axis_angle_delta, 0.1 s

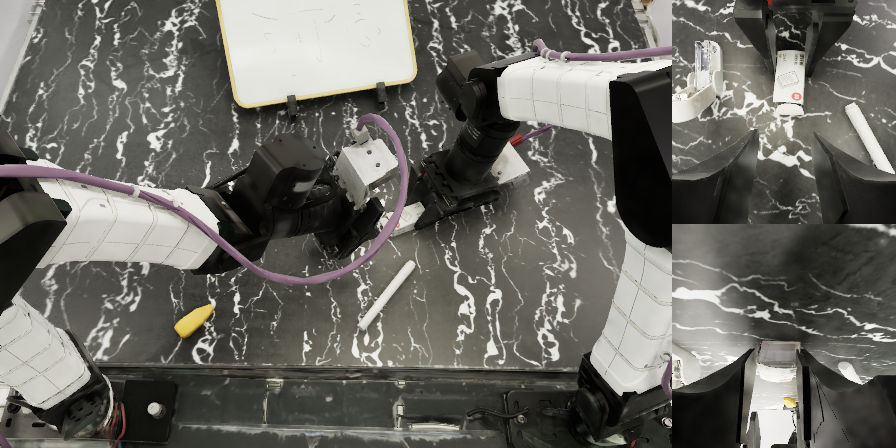R 285 -113 14, -10 19 -98, -90 -43 1, 32. L 249 -31 62, 41 -77 -49, -88 -47 -1, 42. Camera -108 7 707, 47 0 -88, 2 -100 1

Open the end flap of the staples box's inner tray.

right position: 0.1 0.0 0.0; rotation: 0.35 -0.38 0.85 0.4; gripper: 3.0
left position: -0.5 0.0 -0.6; rotation: 0.01 0.01 -1.00 1.5; gripper: 4.3
